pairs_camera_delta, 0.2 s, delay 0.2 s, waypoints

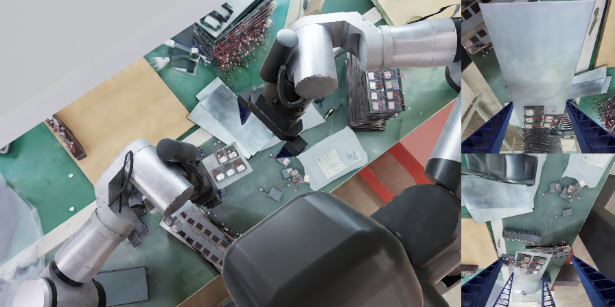R 67 -34 937, -18 38 91, 70 70 -15, 102. L -49 49 962, 22 7 97, -51 -84 18, 79. Camera 1119, 0 -21 -98

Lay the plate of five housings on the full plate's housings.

R: position x=-50 y=+20 z=-4 rotation rx=+0.4 ry=+0.3 rz=+2.6 grip=+1 | L: position x=+0 y=-13 z=-3 rotation rx=+0.0 ry=-1.1 rz=-5.1 grip=-4
